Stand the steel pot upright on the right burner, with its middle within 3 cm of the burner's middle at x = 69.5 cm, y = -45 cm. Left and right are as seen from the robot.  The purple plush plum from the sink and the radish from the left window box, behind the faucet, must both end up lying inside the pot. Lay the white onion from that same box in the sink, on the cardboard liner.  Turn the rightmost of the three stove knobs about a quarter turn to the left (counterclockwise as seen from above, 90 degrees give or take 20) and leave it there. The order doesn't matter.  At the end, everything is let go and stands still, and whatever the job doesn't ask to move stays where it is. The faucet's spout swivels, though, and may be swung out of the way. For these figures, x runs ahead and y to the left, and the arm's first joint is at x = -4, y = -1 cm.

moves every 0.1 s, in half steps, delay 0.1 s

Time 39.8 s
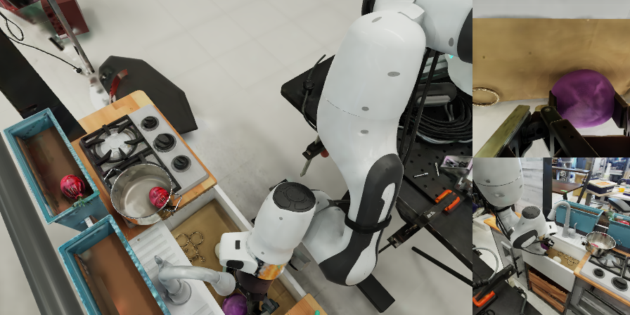C559 R500696266473587460567487427056e565557341

R523450535
R522430548
R509404566501506498490
R493380583503508497490
R479358600506512498490
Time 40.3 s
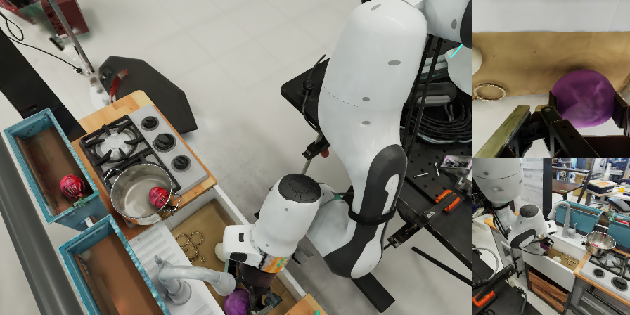C559 R501691269471587460567488426056e564551343

R471344615506514498490
R463336623508518498490
R459336631510520497490
R455340630512522497490
R449344625511522495490
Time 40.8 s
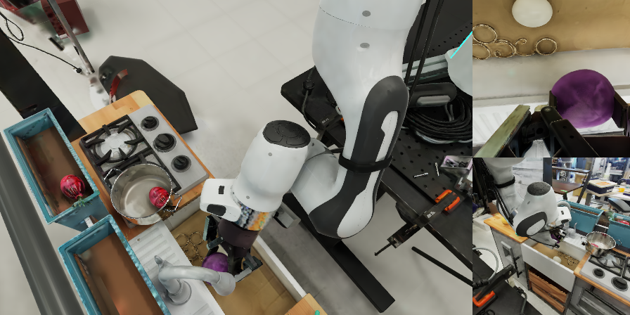C559 R488668285467587464562491422056e561530351

R443350617511524495490
R434356609511524495490
R426372603509526495490
R421386594509526495490
R411412587508526498490
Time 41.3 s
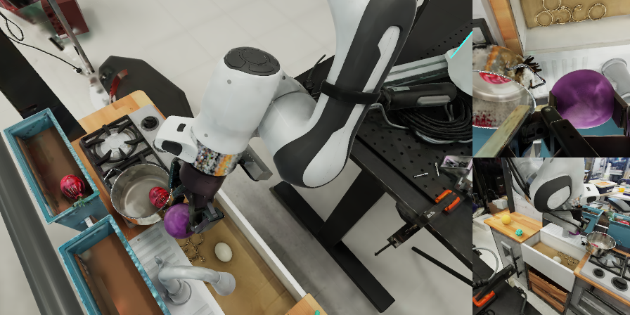C559 R472645303463589473553496415056e564513357

R402434579506524498490
R393462567506524500490
R385486557504524501490
R399510538502520501490
R416530525501516502490
